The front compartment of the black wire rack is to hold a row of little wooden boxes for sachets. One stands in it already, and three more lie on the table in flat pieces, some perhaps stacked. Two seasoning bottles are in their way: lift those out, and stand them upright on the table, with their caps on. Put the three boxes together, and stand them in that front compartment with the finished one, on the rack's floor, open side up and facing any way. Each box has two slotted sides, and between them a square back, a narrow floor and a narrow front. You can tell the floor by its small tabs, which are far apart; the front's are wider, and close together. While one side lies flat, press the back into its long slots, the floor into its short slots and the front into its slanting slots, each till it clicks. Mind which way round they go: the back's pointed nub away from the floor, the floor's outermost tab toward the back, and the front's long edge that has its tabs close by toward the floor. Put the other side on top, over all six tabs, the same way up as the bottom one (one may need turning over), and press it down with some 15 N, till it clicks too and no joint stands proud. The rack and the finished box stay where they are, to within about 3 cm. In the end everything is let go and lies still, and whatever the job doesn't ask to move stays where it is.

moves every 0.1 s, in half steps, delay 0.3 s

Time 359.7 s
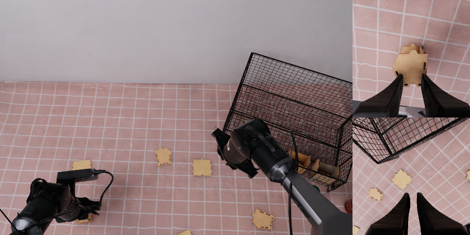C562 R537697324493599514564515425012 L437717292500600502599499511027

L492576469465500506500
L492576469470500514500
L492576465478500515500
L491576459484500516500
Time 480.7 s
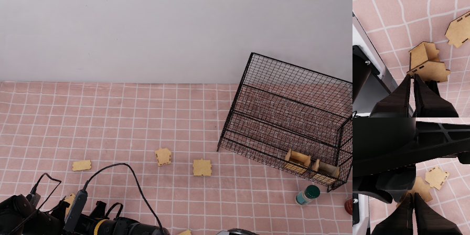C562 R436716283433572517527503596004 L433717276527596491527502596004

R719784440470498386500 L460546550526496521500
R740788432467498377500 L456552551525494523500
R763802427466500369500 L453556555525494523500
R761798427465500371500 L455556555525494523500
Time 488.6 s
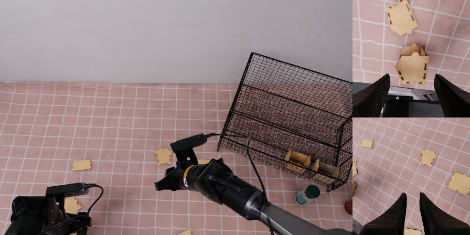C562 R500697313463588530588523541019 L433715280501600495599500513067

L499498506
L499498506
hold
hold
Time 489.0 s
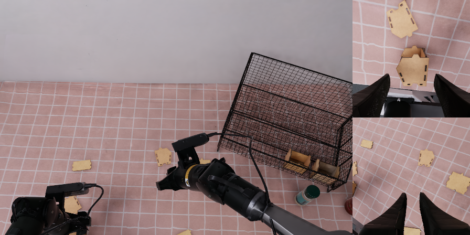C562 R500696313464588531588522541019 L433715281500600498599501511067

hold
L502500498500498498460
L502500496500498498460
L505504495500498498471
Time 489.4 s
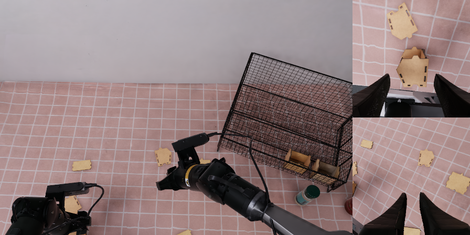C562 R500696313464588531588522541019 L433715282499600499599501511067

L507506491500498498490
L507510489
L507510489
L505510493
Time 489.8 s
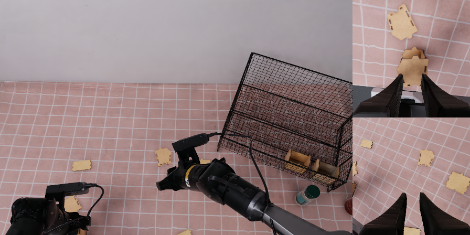C562 R500696313464588531588522541019 L433715281499600500599501510025

L505510495
L504512497
L503514494
L503514492
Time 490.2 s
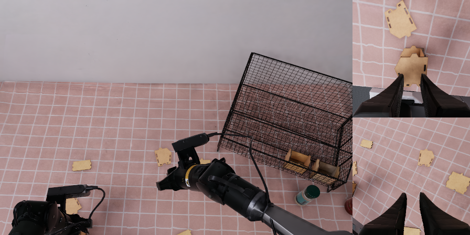C562 R501696313464588531588522541019 L434716281499600500600501510025

L503516492494496499500
L503514490494496499500
L501512488494496499500
L501508490494498499500
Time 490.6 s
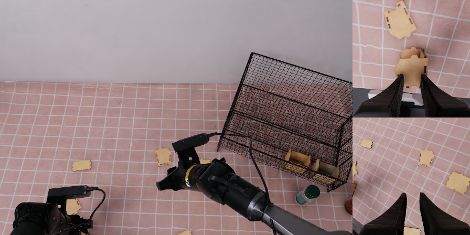C562 R501696313464588531588522541019 L434717281499600501599500510025

L501508490494498499500
L501506492494498499500
L501506492494498499500
L501506492494498499500
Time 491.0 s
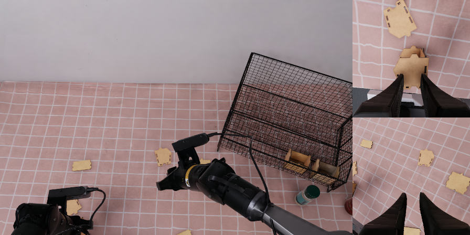C562 R501696313464588531588522541019 L434717280499600501599501511025

L501506492
L501506492
L503504494
L503504494
L501504494
L500504496
L500504496
L502504496
L502504496
L502504496
L501504494
L501504494
L501514492
L499526490
L497542488492498501500
L496554485492498501500
L498550498489498507500
L501550506487500510500
L503548512486500514500
L504548519490500515500
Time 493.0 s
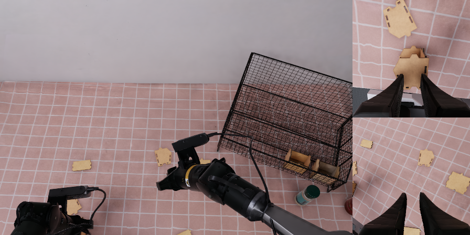C562 R501696313464588531588522541019 L434718280499600499599501511025

L502548518497500510500
L500550518
L494550517505498491500
L490550515504496480500
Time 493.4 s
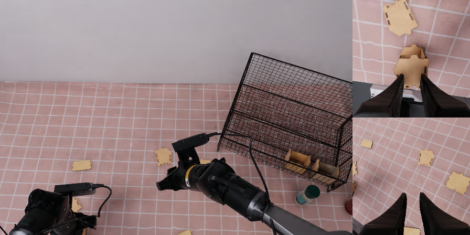C562 R501696313464588531588522541019 L435717281492599490599509510024

L486550514507496473500
L484550514514494471500
L488550515514496482500
L489550511513498492500
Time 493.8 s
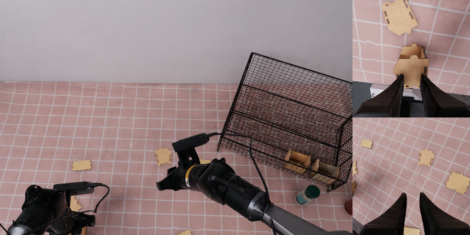C562 R501696313464588531588522541019 L434717281499599488599503510024

L493554491514500500500
L495556471516500502500
L499558462516502504500
L500558450510502503500
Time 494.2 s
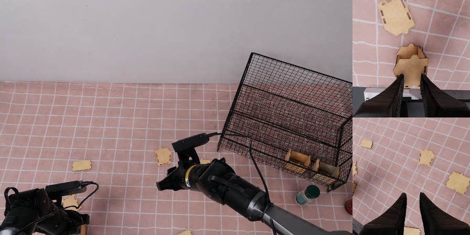C562 R501696313464588531588522541019 L434717281511599492599490513024

L500558452
L498558453489502505500
L497556455482502518500
L495554457478502530500
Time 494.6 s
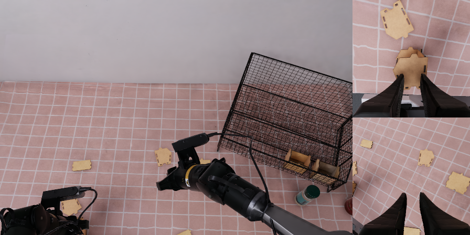C562 R501696313464588531588522541020 L434717281510599506599489512024

L495552461484500536500
L490550463487498537500
L490550465487498527500
L488550468486496516500
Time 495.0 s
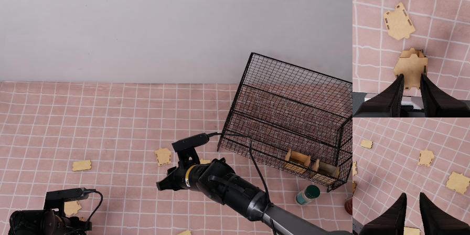C562 R501696313464588531588522541020 L434718281498600506599501511024

L490548481479496506500
L495548493474496499500
L498548502472498495500
L499546508479498491500
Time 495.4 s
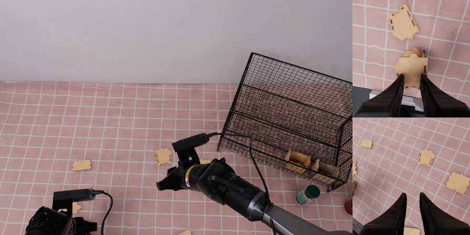C562 R501696313464588531588522541020 L434718281489599506599511511024

L499546506489498491500
L498548504497498492500
L497550494506498485500
L496552485511498479500
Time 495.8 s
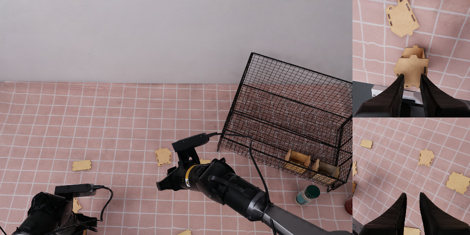C562 R501696313464588531588522541020 L434718281492599492599509510024

L494548485512498481500
L496544485507498489500
L499512492506498499500
L500480500505500507500
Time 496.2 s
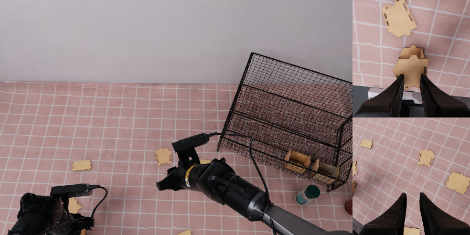C562 R501696313464588531588522541020 L434718281502600497599499511024

L500474504505500507500
L496472503
L493476511504500502540
L492482517506502503540
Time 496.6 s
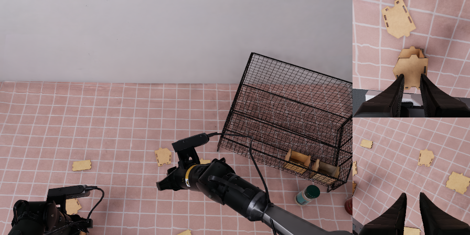C562 R501696313464588531588522541020 L434718280502600499599498511024

L494488515506502503530
L495490511504502502511
L495490509
L495492507
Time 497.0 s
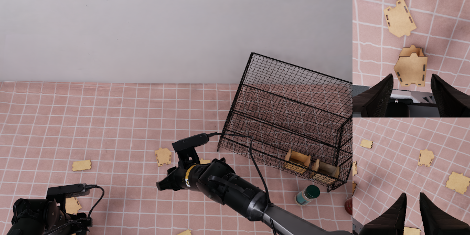C562 R501696313464588531588522541020 L434716281501600498599499512061

L495492507
L495492507
L495494505
L498496502
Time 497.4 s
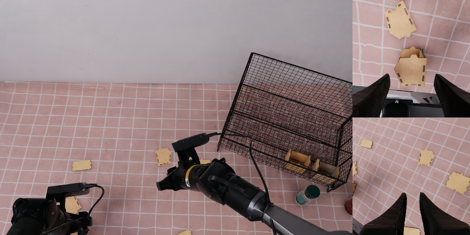C562 R501696313464588531588522541020 L434716281501600499599499512068

hold
hold
hold
hold
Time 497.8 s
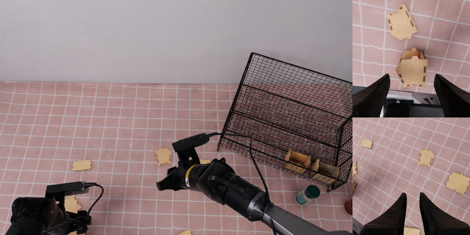C562 R501696313464588531588522541020 L433715282500600499599500512068

L499504508
L498508516504500500500
L498520518
L500530516
L501530510
L500526502
L500518500
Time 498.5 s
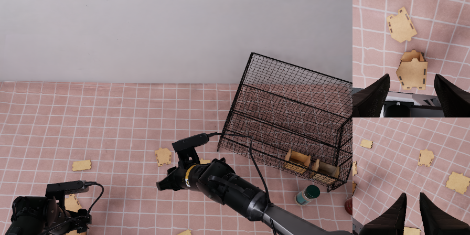C562 R501696313464588531588522541020 L433716284500600501599500511068

L502512500
L502510498
L502508498
L500508498498500500472
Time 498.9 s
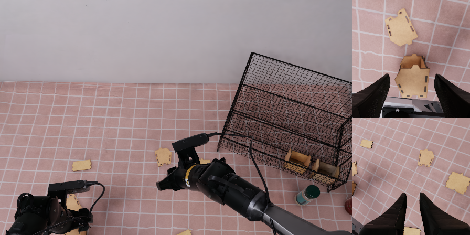C562 R501696313464588531588522541020 L433719284500600501599500512068

L500508498498500500472
L500506498500500500485
L500506498500500500490
L500506498500500500490
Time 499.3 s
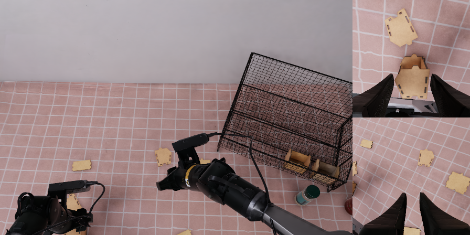C562 R501696313464588531588522541020 L433719284500600500599500512054

L500506498500500500490
L500504498
L500504498
L500504498
L500504498
L500494496
L498482496
L498474496
L498466496498498500490
L498470500
L498478502
L498484502
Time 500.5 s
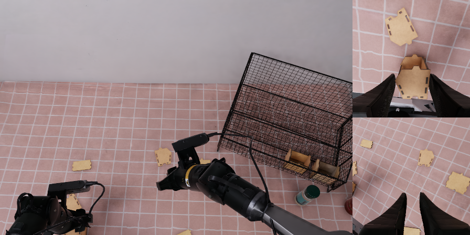C562 R501696313464588531588522541020 L433717284500600500599500512051

L498486502
L498486502
L498486504
L500488502
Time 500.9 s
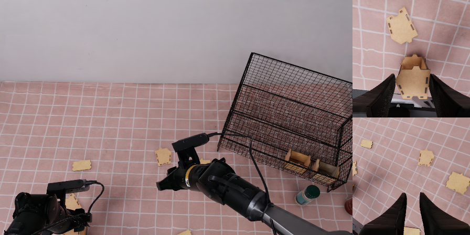C562 R501696313464588531588522541020 L433717284500600499599500512051

L500492502
hold
hold
hold
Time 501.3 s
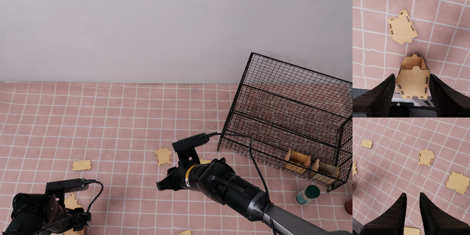C562 R501696313464588531588522541020 L433715284500600500599500512051

hold
R500490500488494503500 L517490506514514500490
R502480498475486507500 L535480514527526497490
R499460494454464527500 L576460525550552490490
R494448487440446547500 L607444535566570484490
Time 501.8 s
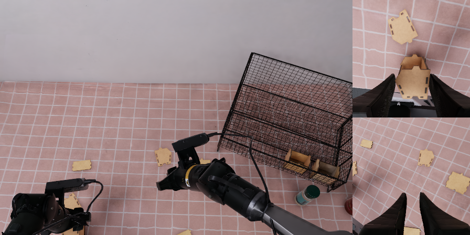C562 R501696313464588530588522542020 L433714284500600501599500511051

R488448484449444558500 L628432542571576480490
R484450484462450564500 L638428543565572476490
R485468488479468544500 L640426541555564474490
R489482495489484523500 L640422541549558476490
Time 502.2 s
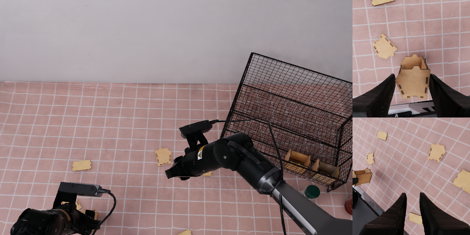C562 R502688314444583497572550549020 L447706289511595530597497475051

R490492497495492509500 L648412544546552473490
R492496497496496503500 L653408547544548473490
R494498499 L630426540535536478490
R494500499 L603442531528526481490
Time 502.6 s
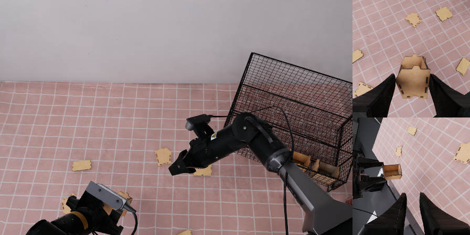C562 R501684313432571484556565552020 L465696294533582546584498445051

R496500500 L562468518516514488490
L533482510509506491490
L517492506503502494490
L513496506
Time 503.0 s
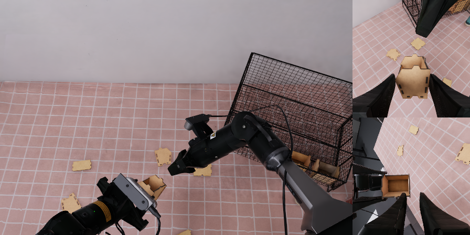C562 R500684313431570482554566552020 L485685300551569551570502428051

L511496505
L511496505
L507496505
L506496503
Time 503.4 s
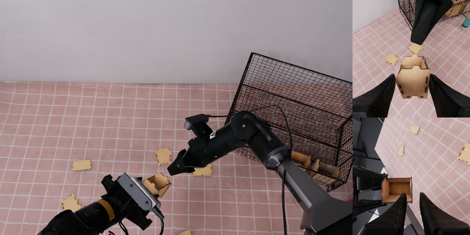C562 R500684313431570482554566552020 L486684300552568551569502428051

L504498500
hold
hold
hold
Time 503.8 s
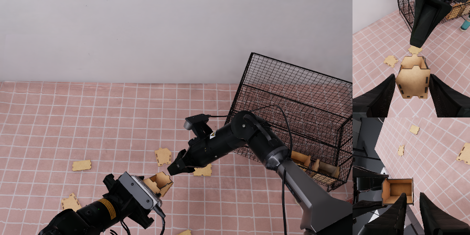C562 R500684313431570482554566551020 L487684301553567552569501428051

hold
R492508499
R486514496500500502500
R472526495
R461536491502500504500
R459540491
R465538492
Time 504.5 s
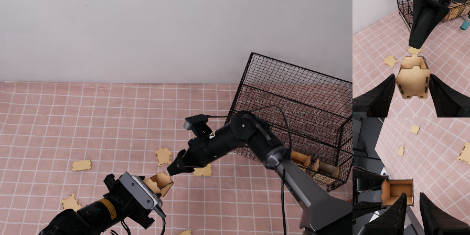C562 R499685313430569481554567551020 L487684301553567552569501428051

R478524495
R488514497
R494508497
R496508498
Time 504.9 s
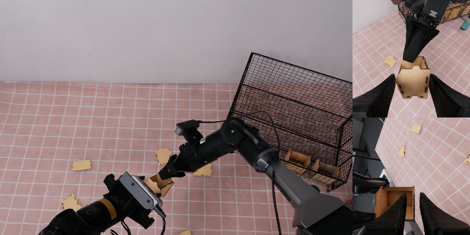C562 R494690311430568481553568551020 L487684301553567552569501428051

R497508496
R497508496
R496506498500500500480
R498502498500500500480
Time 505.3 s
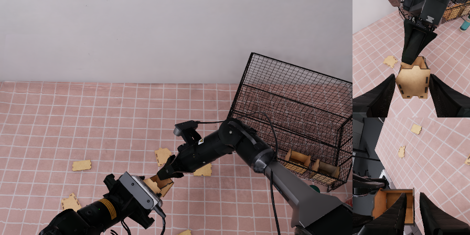C562 R493690311429568482553568551020 L487684301553567552569501428051

R500500500500500500493
hold
hold
hold
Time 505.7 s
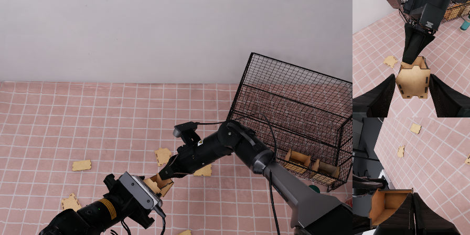C562 R493691311430569482553568551002 L487684301553567552569501428051

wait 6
L500500500500500500520
L500500500500500500520
L500500500500500500514
hold
hold
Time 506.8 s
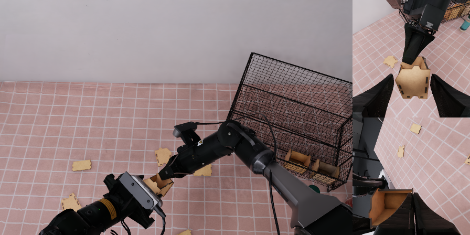C562 R493691311430569482553568551002 L487684301553567552569501428068

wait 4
R510500503500504498499 L493494495
R519500506500506496499 L487486488
R562498518502520482499 L460496485501500510500
R605494529506532470499 L434508482502500520500
R648490542507546459499 L406544491500500536509
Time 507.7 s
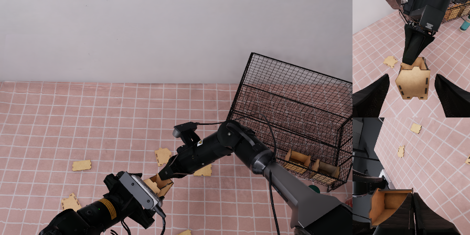C562 R493692311430569482553568551002 L487683301553567552569501428070

R667490549510554453499 L390578497498502548509
R671492549510558453499 L379602499491502555505
R670492547510560455499 L373606501487504557500
R668492547509562457499 L371608500477504556500
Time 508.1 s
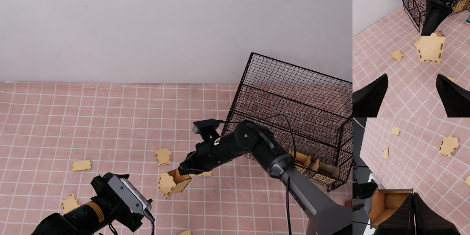C562 R509691315439579494571557541002 L478685300546571553569509428076

R666492544511562457499 L373610499467504554500
R666492544511562457499 L376614495454502549500
R668490543513564459499 L376614491446500544500
R674488545513566457499 L380608490442502533500
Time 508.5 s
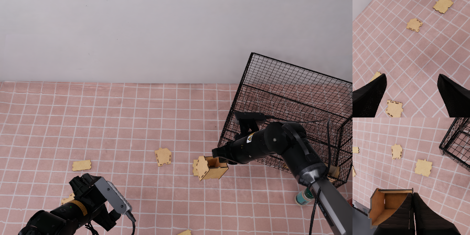C562 R535689323462591514592536517002 L458699302523584549564525427078

R680484548515568456499 L384598492439504523500
R652482541515558463499 L404578492448504512500
R623480535514546469499 L425564489455504505500
R574488525510526481499 L458538485471504503500
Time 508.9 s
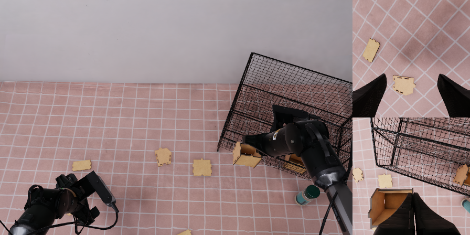C562 R560689329491596526598514485002 L438717302502597523560517422078

R538492517505514489499 L480520483482504500500
R519494510505506495499 L492506483490502499500
R513494508504504497499 L496504483492502499500
R511494507 L498502484492502499500
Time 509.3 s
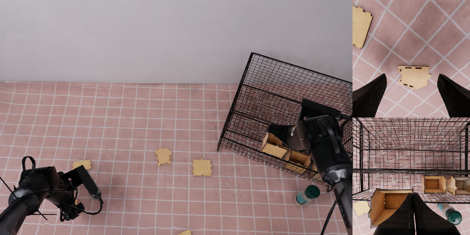C562 R578687333512594531593501463002 L427727303499600503558504419078

R511494507 L500502484492502499500
R511496505 L499502488
R507496505 L499502492
R504498502
